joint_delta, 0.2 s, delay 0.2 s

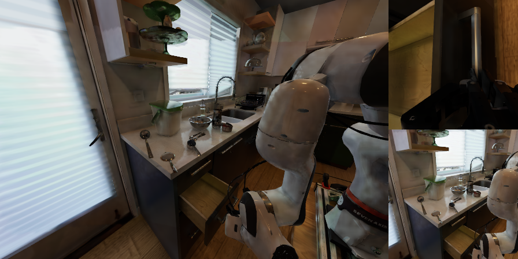R joints 47 41 -3 -137 -94 131 59, 376 150 -226, 58 -51 -63, -73 0 -68, 13. Camera 234 582 377, 62 -69 -37, -74 -67 1

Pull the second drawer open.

R469430561396610596376487
